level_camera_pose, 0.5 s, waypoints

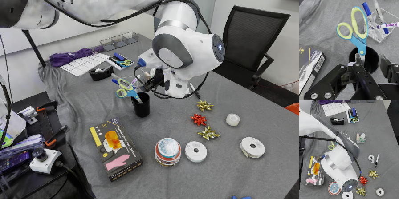R -36 416 544, -57 67 48, 64 0 77, 35. Camera 618, -3 67 74, 100 5 0
R491604386443567548564500577035

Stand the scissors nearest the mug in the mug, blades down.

done
